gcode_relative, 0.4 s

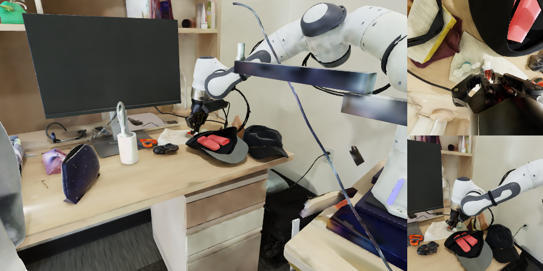R 777 67 34, 19 3 -98, -14 99 1, 23. Camera -75 752 446, 70 -61 -37, -65 -76 0

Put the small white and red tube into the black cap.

G91 G1 X-19.0 Y3.0 Z33.2 A0.1 B-0.2 C-1.8 S0.0
